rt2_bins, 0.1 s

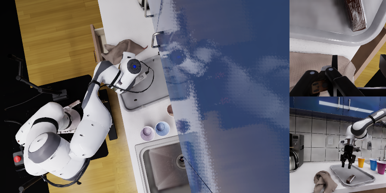R 426 218 302, -25 21 -94, -90 -41 15, 61. Camera 515 -38 1362, 2 6 -100, 97 -23 0

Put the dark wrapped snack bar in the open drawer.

0 131 122 126 131 128 130 75
